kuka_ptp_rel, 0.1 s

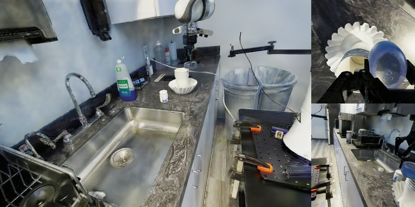R joints -8 11 -30 -119 7 129 -74, 459 -348 183, 1 0 -100, -52 86 -1, 57. Camera 286 526 430, 39 -79 -47, -92 -37 -14

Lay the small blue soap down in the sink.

PTP_REL {A1 1.48, A2 0.19, A3 1.17, A4 -0.64, A5 -0.06, A6 0.81, A7 5.67}
GRIP(30.7)
